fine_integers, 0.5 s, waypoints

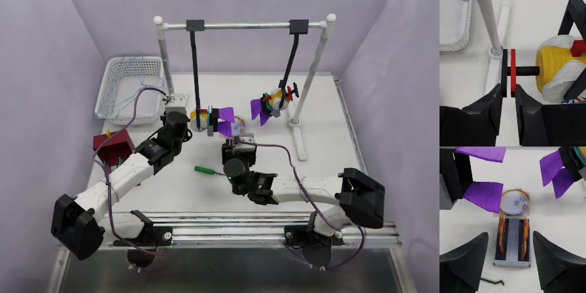R 266 -29 187, 99 2 -14, 3 -100 2, 57. L 336 173 216, 91 2 -42, 2 -100 -1, 17. Camera -177 35 956, 50 0 -87, 0 -100 0
26608,-2884,18724,23681,544,20616,5711,33580,17276,21621,-26273,-150,-16876,1681

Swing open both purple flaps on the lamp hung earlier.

26268,-3404,19278,23564,43,20704,5622,33165,17255,21991,-26587,123,-16781,0
